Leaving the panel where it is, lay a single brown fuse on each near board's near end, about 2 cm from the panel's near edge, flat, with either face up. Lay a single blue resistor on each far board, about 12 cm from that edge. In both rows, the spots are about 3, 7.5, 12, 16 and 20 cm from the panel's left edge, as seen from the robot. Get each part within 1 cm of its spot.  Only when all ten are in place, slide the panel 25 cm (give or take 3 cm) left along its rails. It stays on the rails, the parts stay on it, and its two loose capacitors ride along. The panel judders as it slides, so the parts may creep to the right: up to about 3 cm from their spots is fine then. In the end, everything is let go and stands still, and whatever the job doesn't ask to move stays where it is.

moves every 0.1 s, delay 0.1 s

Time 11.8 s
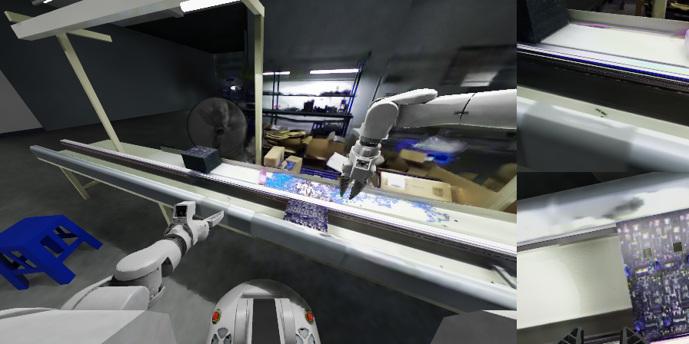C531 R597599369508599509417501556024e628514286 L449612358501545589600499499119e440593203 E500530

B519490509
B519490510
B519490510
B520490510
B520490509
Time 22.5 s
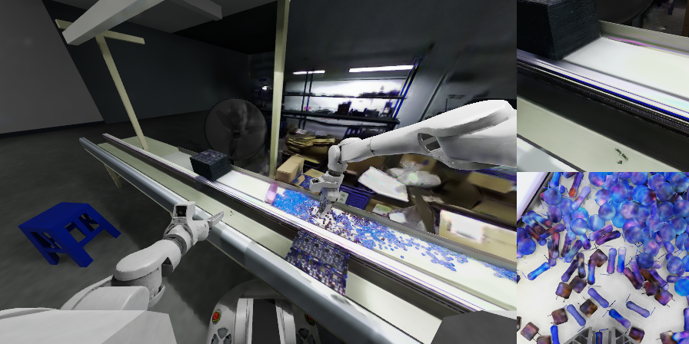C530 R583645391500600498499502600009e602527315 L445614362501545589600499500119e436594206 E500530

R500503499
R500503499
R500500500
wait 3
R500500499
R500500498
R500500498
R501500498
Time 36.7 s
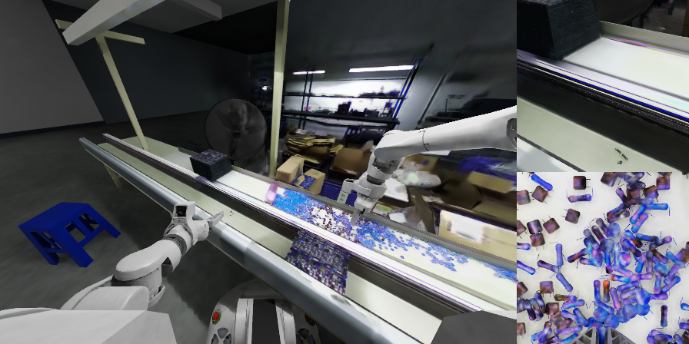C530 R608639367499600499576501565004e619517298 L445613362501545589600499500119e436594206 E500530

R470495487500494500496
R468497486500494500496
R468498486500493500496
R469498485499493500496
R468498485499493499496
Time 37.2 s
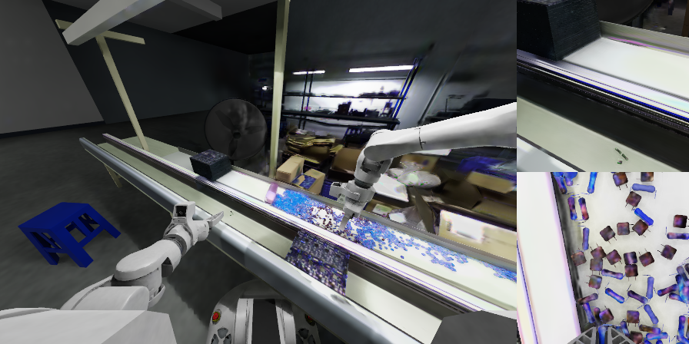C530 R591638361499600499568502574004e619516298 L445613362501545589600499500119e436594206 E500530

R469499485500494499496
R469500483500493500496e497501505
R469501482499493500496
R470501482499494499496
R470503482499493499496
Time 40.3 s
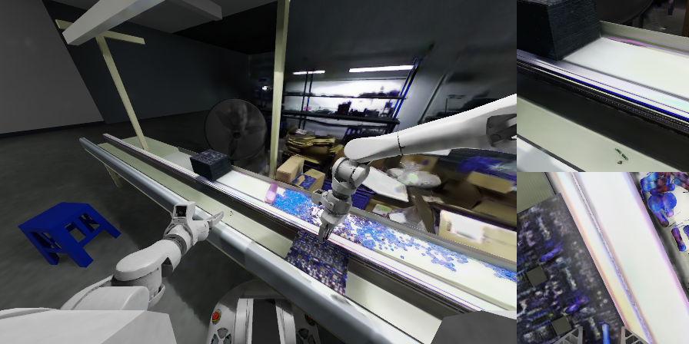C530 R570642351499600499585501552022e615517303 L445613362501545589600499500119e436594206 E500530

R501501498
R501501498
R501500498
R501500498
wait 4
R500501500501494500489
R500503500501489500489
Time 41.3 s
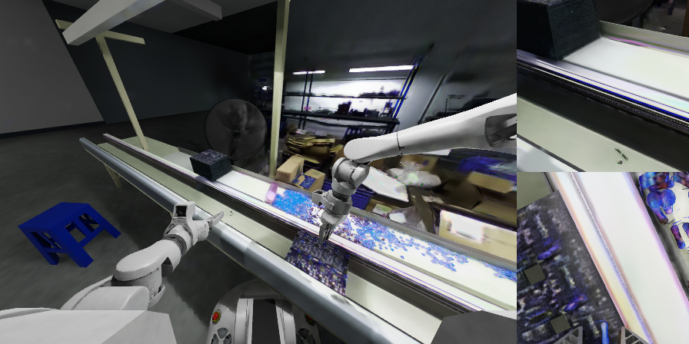C530 R570643351499600499585501553019e615517303 L445613362501545589600499500119e436594206 E500530

R499503500500487501493
R499504499500486500500
R499505498500492500500
R498505499
R498503501
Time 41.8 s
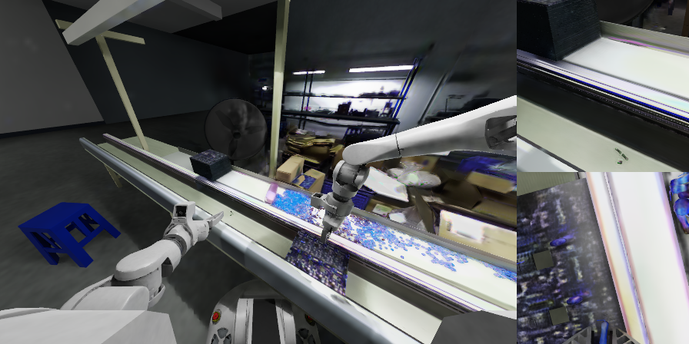C530 R571644350500600499574501567010e615518303 L445613362501545589600499500119e436594206 E500530

R498502503
R498501504
R498501504
R498501504
R498501504
R499501503
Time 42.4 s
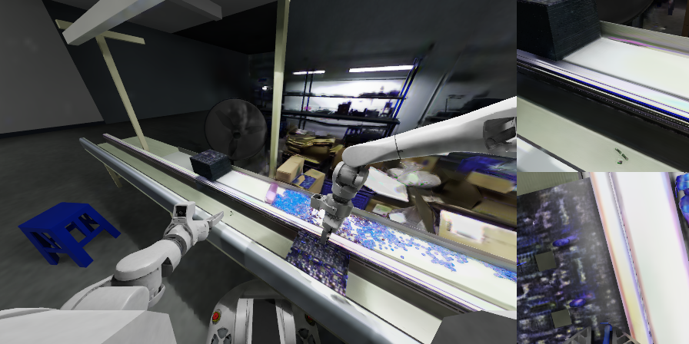C530 R570645350499600499574501567010e615518303 L445613362501545589600499500119e436594206 E500530

R499502502
R499502501e498496502
R500502500e498496502
R500500501
R500500501
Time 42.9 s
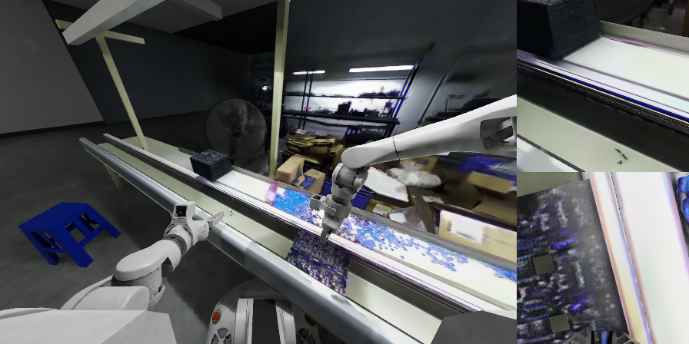C530 R570646350499600499574501567010e614518304 L445613362501545589600499500119e436594206 E500530

R500501501
R500501500500500500489
R501501500500500500489
R501501499
hold
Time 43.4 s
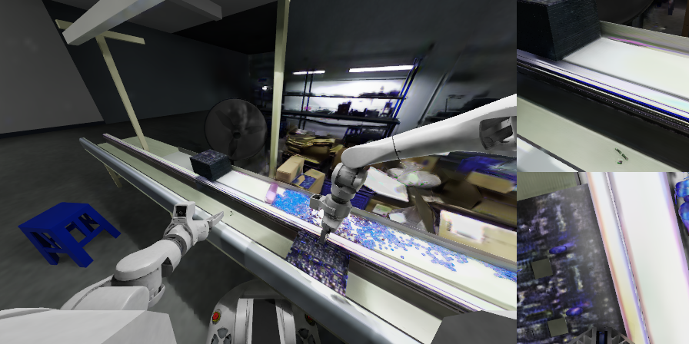C530 R570646351499600499574501567004e614517304 L445613362501545589600499500119e436594206 E500530

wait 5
R500495499
R500491499
R500481497499495500497
R499474494499489500497
R494479485500486500497
R490487479501486500497
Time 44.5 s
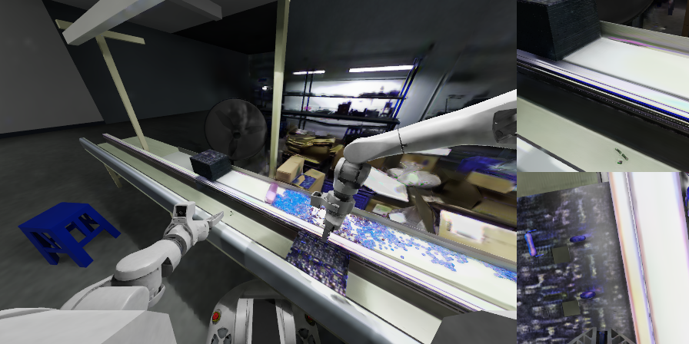C530 R569640348499600498567502575003e615514303 L445613362501545589600499500119e436594206 E500530

R493493481500490500497
R496502487500492500497
R498509491500492499497
R496511491500493500497e498499503
R496510491499494500497
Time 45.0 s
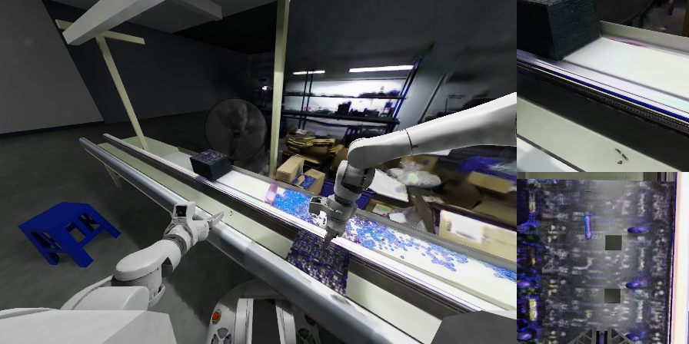C530 R567640341500600499553501585003e617513300 L445613362501545589600499500119e436594206 E500530

R496504497500496500497
R498504500501497500497
R499506500
R499507499500498500497
R500506500
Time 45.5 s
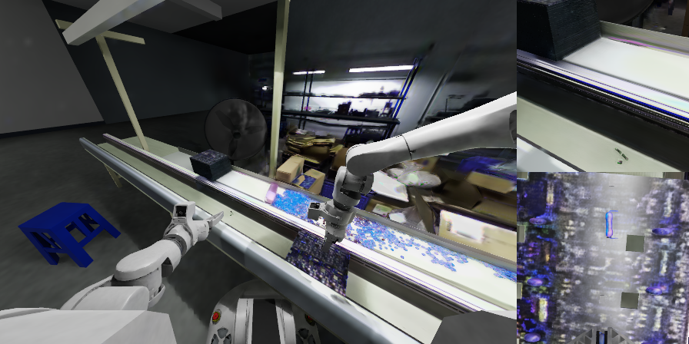C530 R566643340500600499548501588003e616513301 L445613362501545589600499500119e436594206 E500530

R500506499
R500506499
R501505500
R501503501
hold
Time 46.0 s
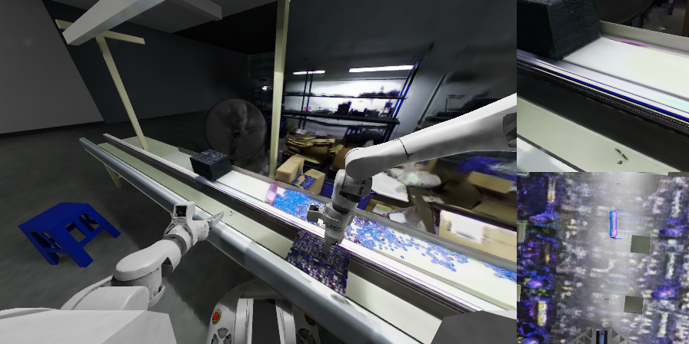C530 R565646339500600499547501588003e616514302 L445613362501545589600499500119e436594206 E500530

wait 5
R500500500500499500514
R500500500500499500506
hold
hold
hold
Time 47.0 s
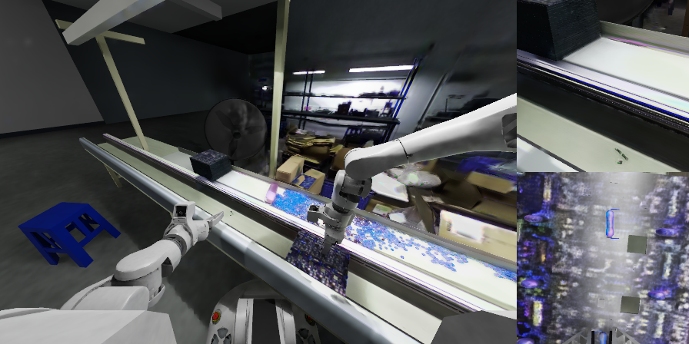C530 R566646340500600499547501588010e616514302 L445613362501545589600499500119e436594206 E500530

hold
hold
R500498501
R500496501
R502485505500497500514
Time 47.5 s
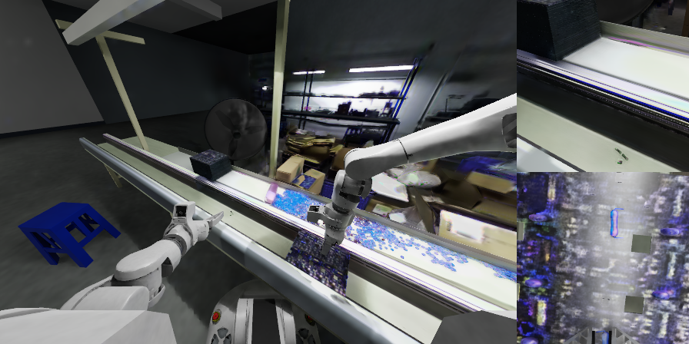C530 R565646339500600499546501589009e616514302 L445613362501545589600499500118e436594206 E500530

R504475509500494500514
R510478522500491499509
R514486532501489499500
R513491536501489500500
R511494537501489501500
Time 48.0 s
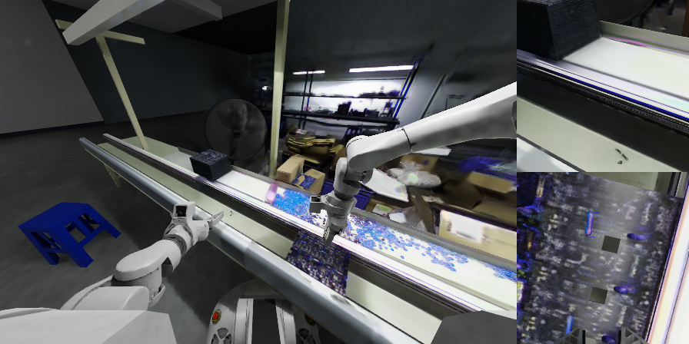C530 R569639347500600498533502595022e615509302 L445613362501545589600499500118e436594206 E500530

R512497538501489500500
R512498538501489500500
R507499523500493500500e497506505
R507501521500493500500e498509505
R511502527500491500500
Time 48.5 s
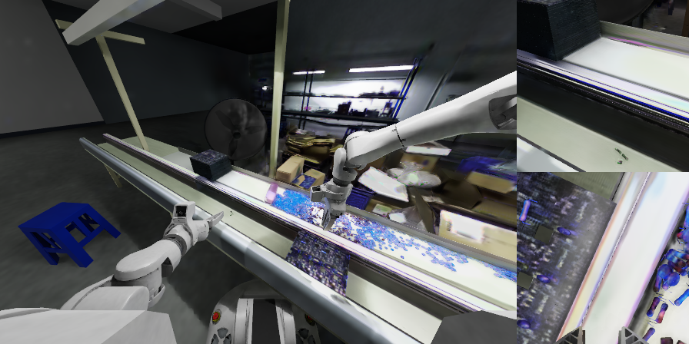C530 R574637363500600499515501599022e612508305 L445613362501545589600499500118e436594206 E500530

R513501534500489500500
R508502521499493500500
R507503519500493500500
R508502522500492500500
R509502522500493500500
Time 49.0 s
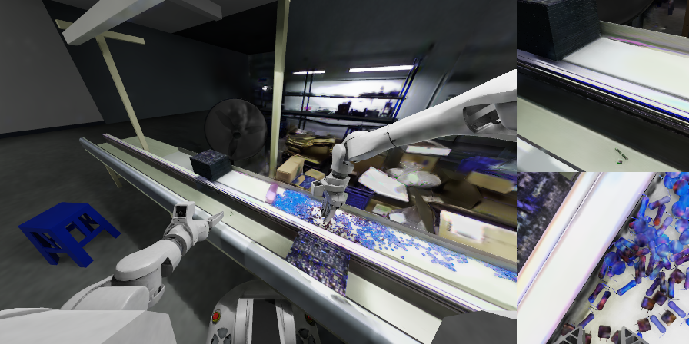C530 R579637376501600499499501600022e609511308 L445613362501545589600499500118e436594206 E500530

R506502519500494501500
R504502516500495501500
R502502509
R501504506500498500500
R501505507500497500500
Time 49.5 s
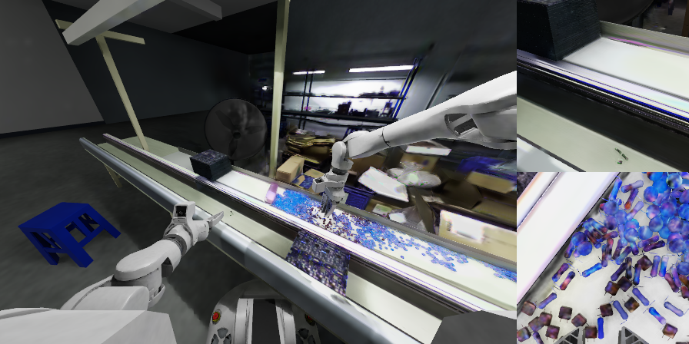C530 R582638383500600499491501600022e607514311 L445613362501545589600499500118e436594206 E500530

R501505507
R501504505
R501504505500498500500
R501504505
R500504505
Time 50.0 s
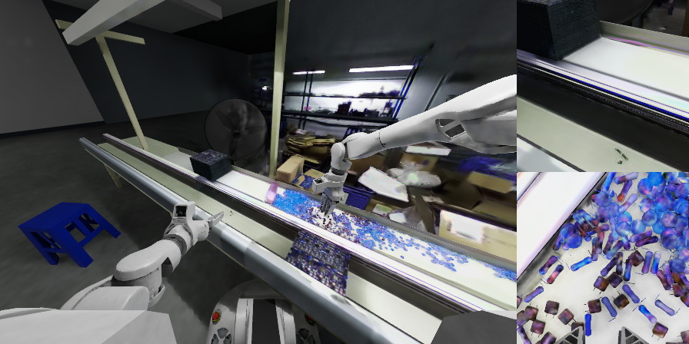C530 R583640386501600498487502599022e605517312 L445614362501545589600499500118e436594206 E500530

R500504504500499500500
R500502502
hold
hold
hold
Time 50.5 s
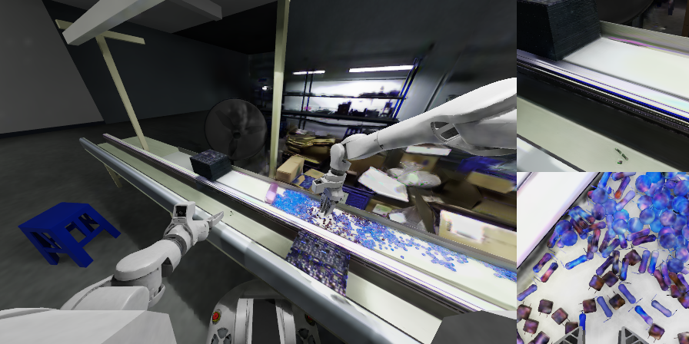C530 R583641387501600498486502599022e604518313 L445614362501545589600499500118e436594206 E500530

hold
R500494502500503500500
R502488502500507500500
R504489503501514500500
R503492503501518500500
R505496503500519500500
R505498503500519500500
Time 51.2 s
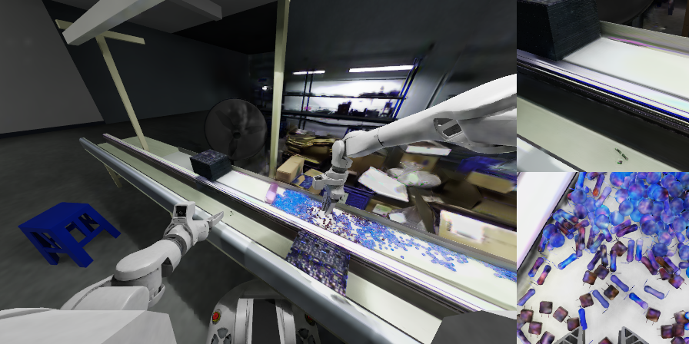C530 R584638387500600498505502600022e604517313 L445614362501545589600499500118e436594206 E500530

R506500503501520500500
R506502501500520500500
R506503500500520499500
R506504500500520499500
R504504499499519499500
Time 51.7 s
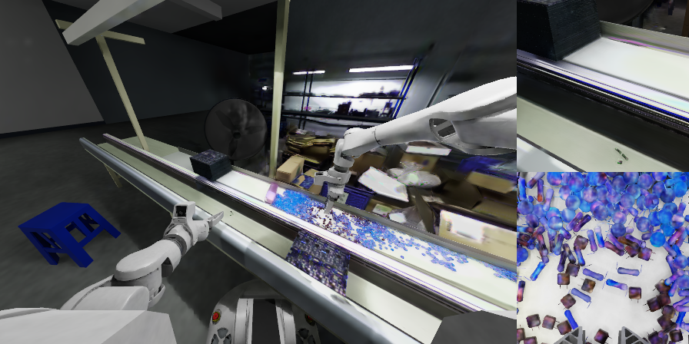C530 R586637388499600499538501593022e603519314 L445614362501545589600499500118e436594206 E500530

R505505500499519499500e497514503
R503506499500519500500e497516503
R506509495499520500500
R505508495499520499500
R503507497499519499500
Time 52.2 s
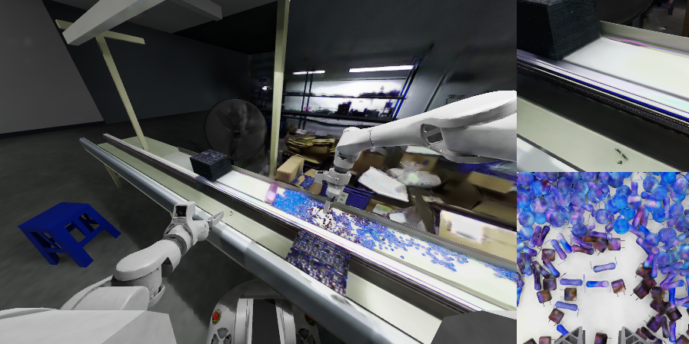C530 R586639389498600500566501575022e601524315 L445614362501545589600499500118e436594206 E500530

R503506496499511499500
R503504496499503499500
R500501497
R500501498
R500501498
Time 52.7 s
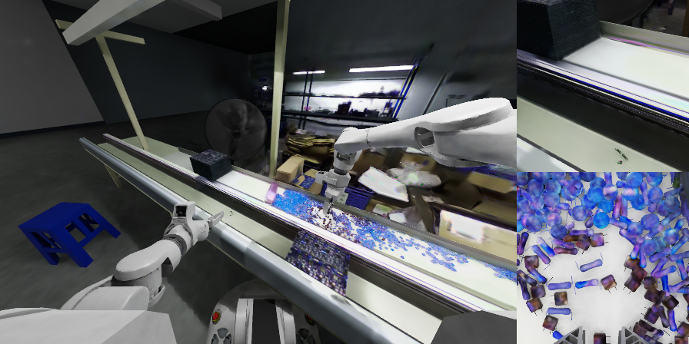C530 R587641388499600499575501566022e600527316 L445614362501545589600499500118e436594206 E500530

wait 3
R501503499500500500492
R501506499500500500492
R500505499500500500495
R499504501
R499505502
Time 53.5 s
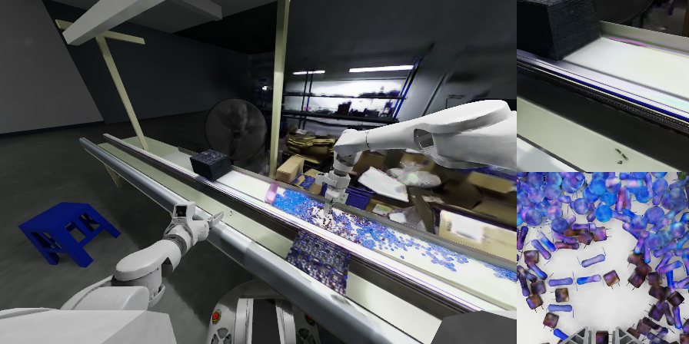C530 R587642387500600499575501566014e600527316 L445614362501545589600499500118e436594206 E500530

R498504502
R498502502
R498500503
R498500503
R497500503
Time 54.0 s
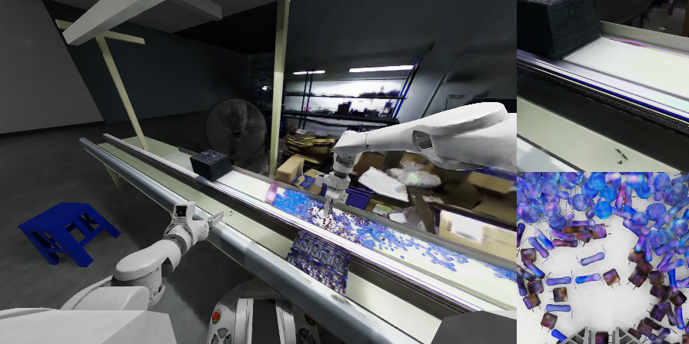C530 R588644387500600499575501566014e599528316 L445614362501545589600499500118e436594206 E500530

R498502502
R499504502
R500504501
R500503501
R499501501500500500486
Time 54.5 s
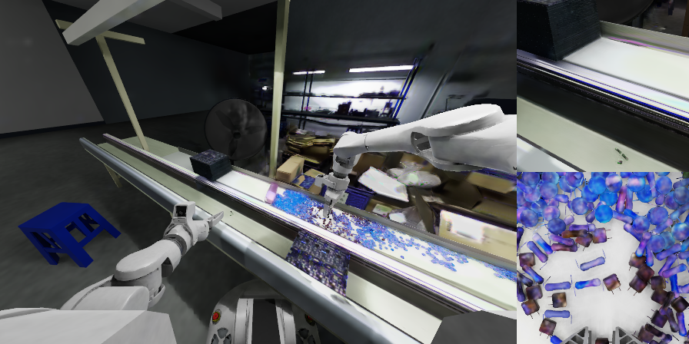C530 R587645387499600499575501566014e599529317 L445614362501545589600499500118e436594206 E500530

R499500501500500500486
R500500501500500500493
R500500500500500500493
R500500500500500500493
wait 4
R500496500
R500491500
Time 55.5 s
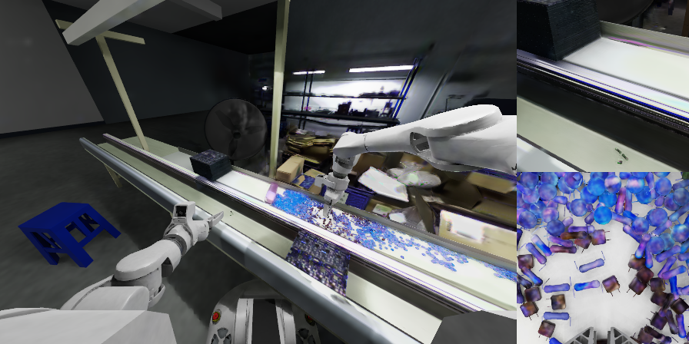C530 R587645388499600499575501566007e599529316 L445614362501545589600499500118e436594206 E500530

R495482494500498500493
R490477489500496500493
R483482482500495500493
R479489477500495500493
R478494475500495500493
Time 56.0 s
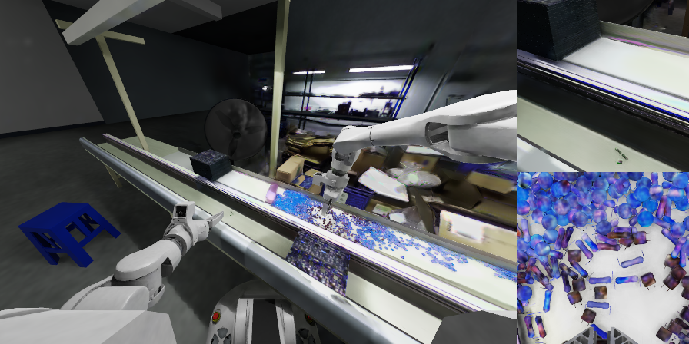C530 R581639382499600499571502571007e603524314 L445614362501545589600499500118e436594206 E500530

R478496475500495500493
R477497474500494500493
R477497473500494499493
R488497484500497499493e501488498
R488498484500497500493e500487499
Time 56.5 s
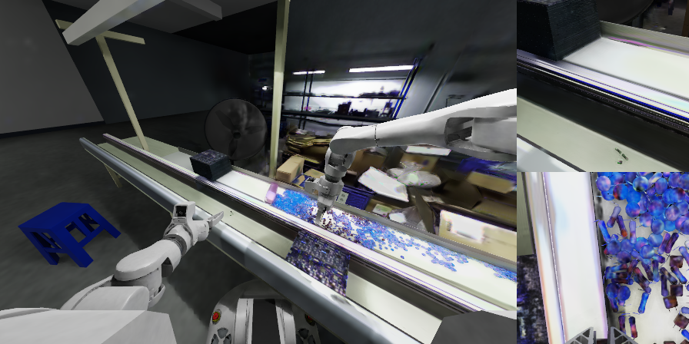C530 R569638369499600498564502577007e607521311 L445614362501545589600499500118e436594206 E500530

R479496484502495500493
R473497477501494500493
R486498485500496500493
R488498484500496499493
R482498480500495499493e496487502
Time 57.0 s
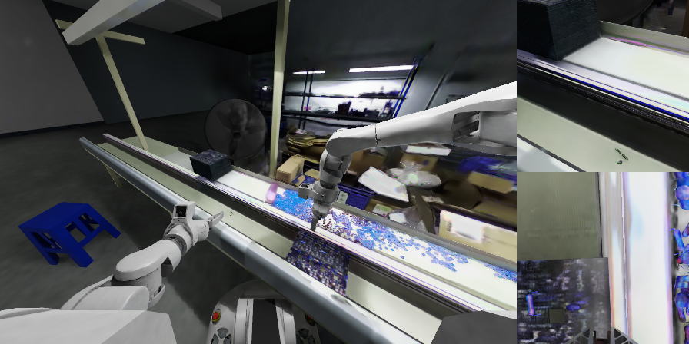C530 R560638360499600499558502581007e607518311 L445614362501545589600499500118e436594206 E500530

R476498474500494500493e494485503
R485496490501496500493
R485497488501496500493
R481499480500495499493
R474499474500494500493
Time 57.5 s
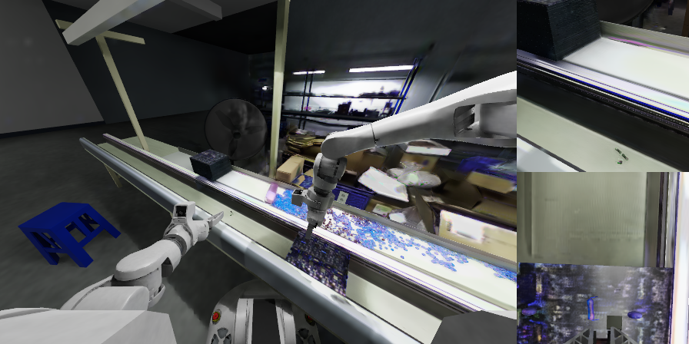C530 R551638349499600498552502586007e605515312 L445614362501545589600499500118e436594206 E500530

R484499486501496500493
R484499486500496500493e492490504
R479499481500495500493e488489507
R476499478501494500493
R486500486501496500493
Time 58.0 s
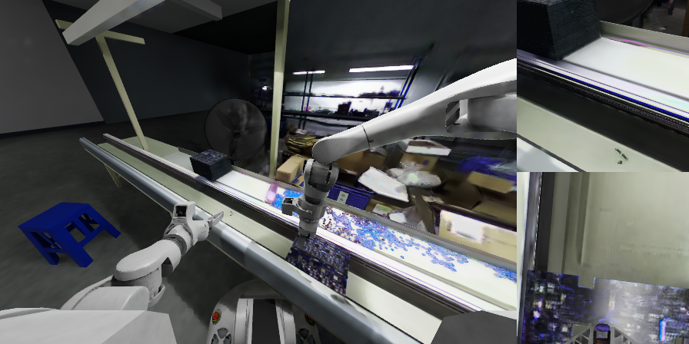C530 R540638339499600498545502589007e601512315 L445614362501545589600499500118e436594206 E500530

R489505489501497500493
R488508490500497500493
R488509487499497500493
R490508489
R492506492500498500493
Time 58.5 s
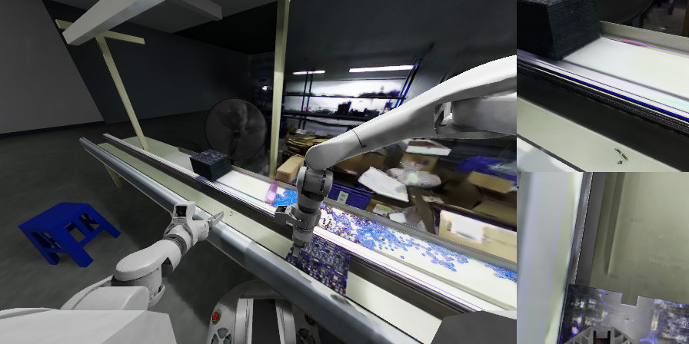C530 R534640333500600498540502592007e597513317 L445614362501545589600499500118e436594206 E500530

R496507496
R499508498
R500508500
R501507501
R501507502
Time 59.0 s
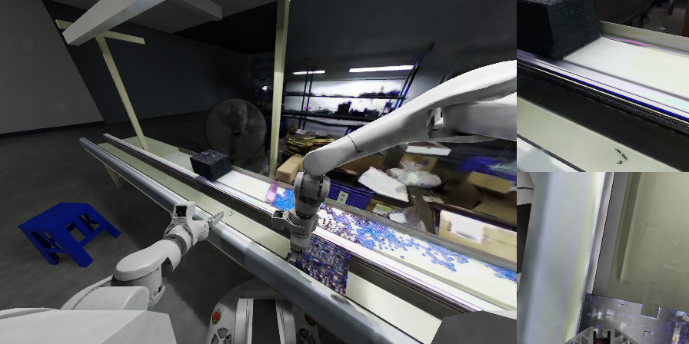C530 R532643331499600498538502592007e596515318 L445614362501545589600499500118e436594206 E500530

R502506502
R502506501
R502505502
R502504502
R502502502
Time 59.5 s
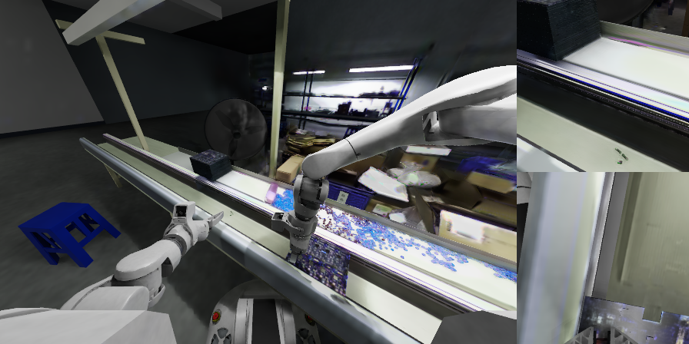C530 R532645331499600498538502592007e596516318 L445614362501545589600499500118e436594206 E500530

R502502502
R502502502
R501501501
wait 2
R501500500500500500514
R501500500500500500505
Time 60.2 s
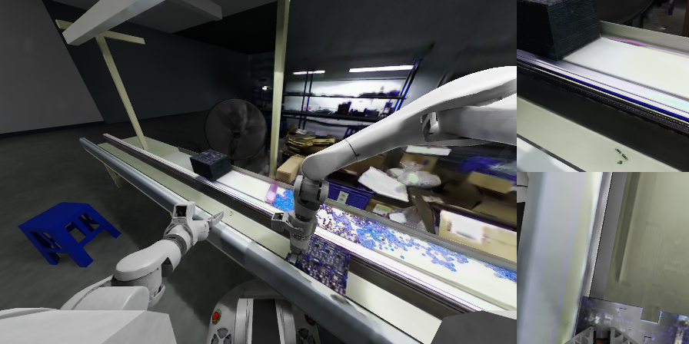C530 R533646331499600498538502592008e596516318 L445614362501545589600499500118e436594206 E500530

R500500501
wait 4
R500498500
R500496500
R504485503500496500511
R507474506500491500511
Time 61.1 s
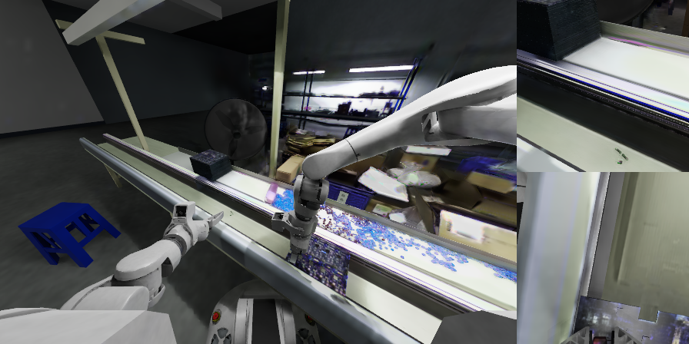C530 R533645331499600498537502593014e596515318 L445614362501545589600499500118e436594206 E500530

R517477517501487499507
R525486523501485499500
R522492518500488500500
R523495517499489500500
R524497522500486500500
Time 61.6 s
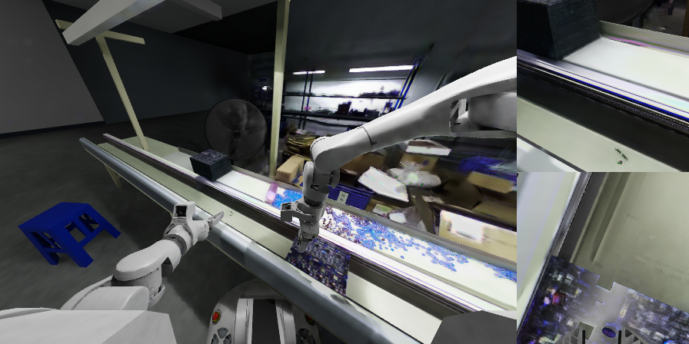C530 R542638339500600498515502599022e602511314 L445614362501545589600499500118e436594206 E500530

R518497520500489500500
R517496521500489501500
R522497526501486501500
R518496523501488501500
R517496523501488501500
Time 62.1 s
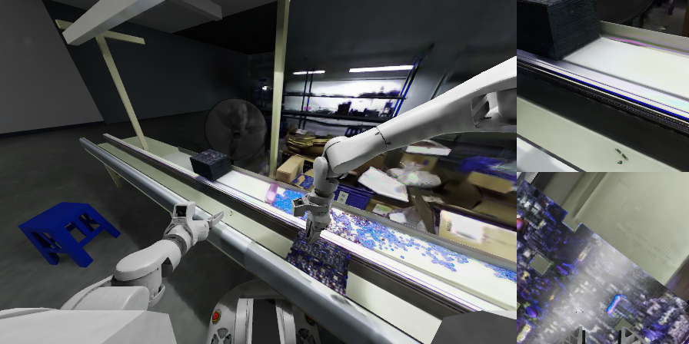C530 R553638349501600498492502600022e607507309 L445614362501545589600499500118e436594206 E500530

R522497525501485500500
R518497521500488501500
R517497522500488501500e507504495
R522498525501486501500
R519501518500489501500
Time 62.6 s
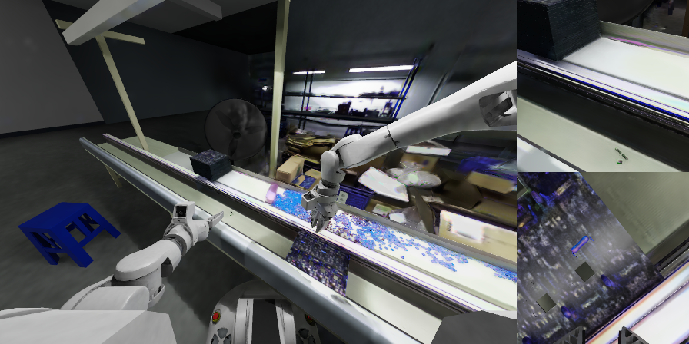C530 R564637361501600499468501595022e609506307 L445614362501545589600499500118e436594206 E500530

R519501518499488500500
R523501522499485500500
R520502518499488500500
R520502517500488501500
R523502521500486500500
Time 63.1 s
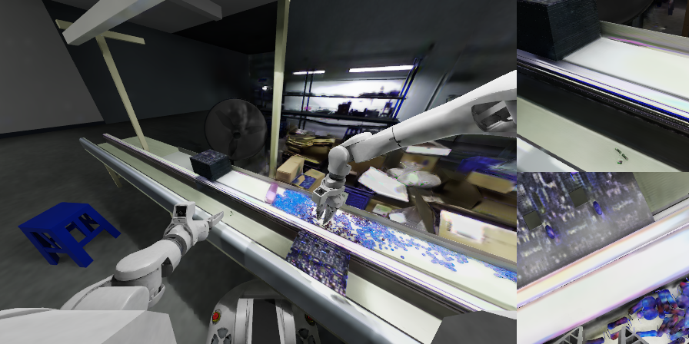C530 R574637372501600499447501585022e610509307 L445614362501545589600499500118e436594206 E500530

R521502516499488500500
R516503515499489500500
R515502515499489501500
R514502513499490501500
R512503510500492500500
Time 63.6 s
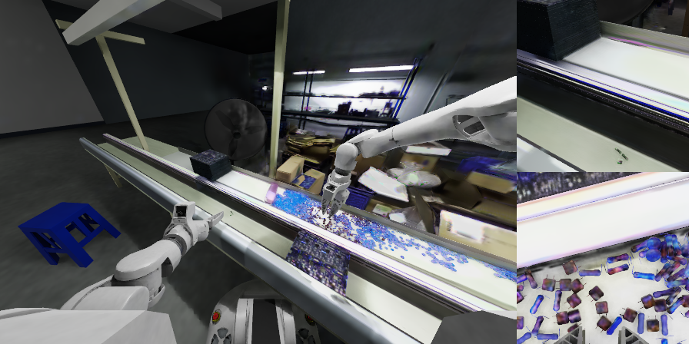C530 R584637381501600499431501572022e609515309 L445614362501545589600499500118e436594206 E500530

R507503507500495500500
R503504506500497501500
R502506505500497500500
R502506504500497500500
R500505504
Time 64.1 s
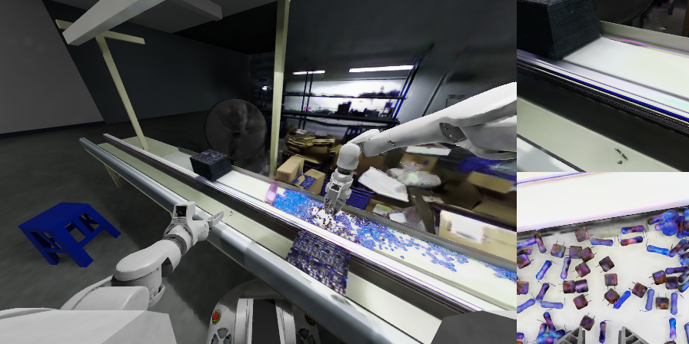C530 R589638384502600499425502566022e607519311 L445614362501545589600499500118e436594206 E500530

R501505503500498501500
R501505503
R501504503500498500500
R500504503
R498502502e499508501
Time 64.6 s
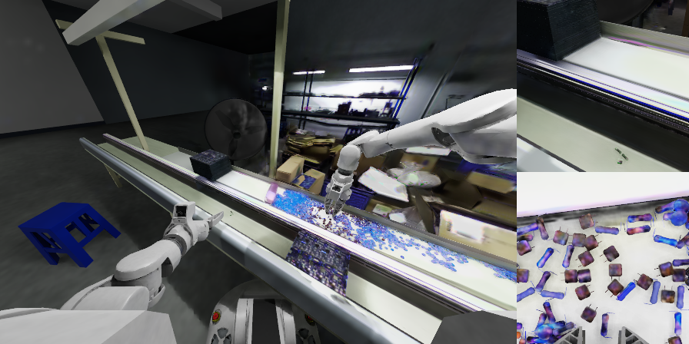C530 R590640386502600499423502564022e605522312 L445614362501545589600499500118e436594206 E500530

R498501501
R500503499
R500502499
hold
hold
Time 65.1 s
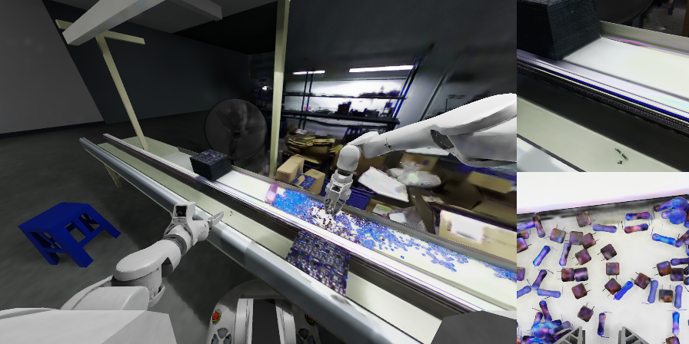C530 R590641386502600499423502564022e605524312 L445614362501545589600499500118e436594206 E500530

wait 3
R500503499500506501487
R500506499500512501487
R501505500500509500493
R501504500500503500500
R500505500
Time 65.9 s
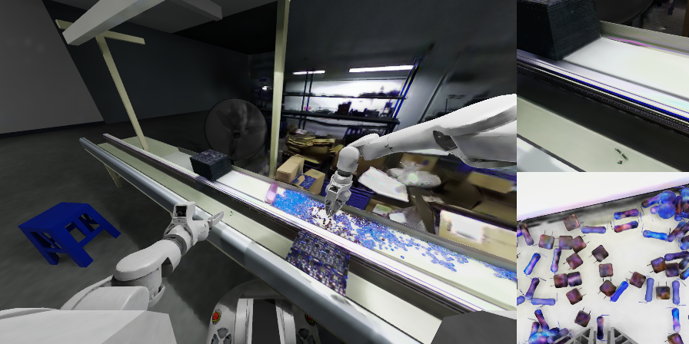C530 R590642386501600499429501571007e606524312 L445614362501545589600499500118e436594206 E500530

R500505500
R500503501
hold
hold
R498501501
